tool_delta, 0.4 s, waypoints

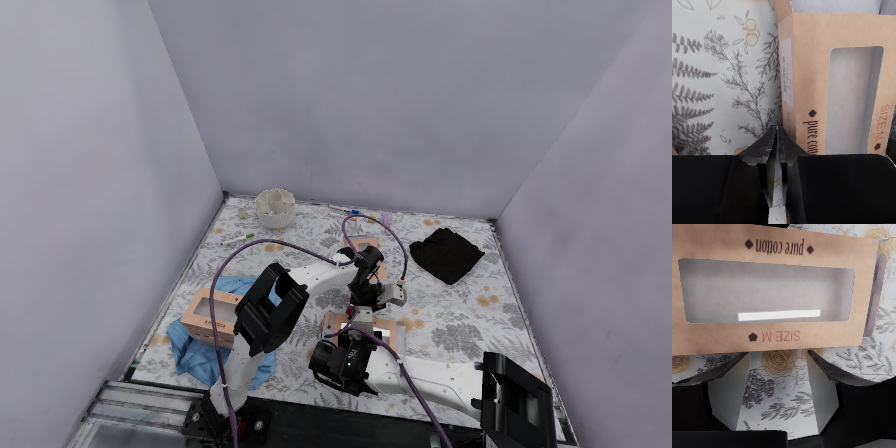R 101 764 210, 23 75 62, 97 -22 -11, 54. L 117 782 321, 47 84 -27, -16 -21 -96, 2. Camera 805, 2 75 66, 100 -3 0

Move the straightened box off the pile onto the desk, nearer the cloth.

R500507509492509501499 L498509505496498500498
